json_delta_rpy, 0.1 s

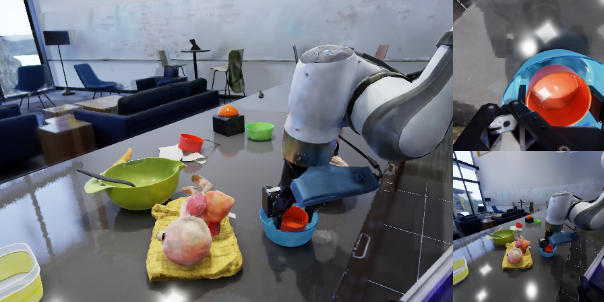R 300 283 36, 18 -8 -98, 37 93 -1, 62. Camera -28 686 399, 75 -55 -37, -60 -80 -4

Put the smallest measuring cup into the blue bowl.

{"arm": {"position": {"x": 0.0, "y": -0.7, "z": -2.6}, "grip": 0.32}}
